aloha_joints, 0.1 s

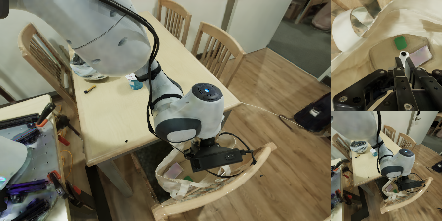R joints -19 51 -6 -104 -2 161 -90, 591 -284 11, 7 -14 -99, -94 31 -11, 10. Camera 355 -420 605, 31 55 -78, 87 -49 1
[-0.324, 0.888, -0.107, -1.815, -0.041, 2.810, -1.571, 0.12]

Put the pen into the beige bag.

[-0.333, 1.053, -0.091, -1.723, -0.054, 2.920, -1.578, 0.00]
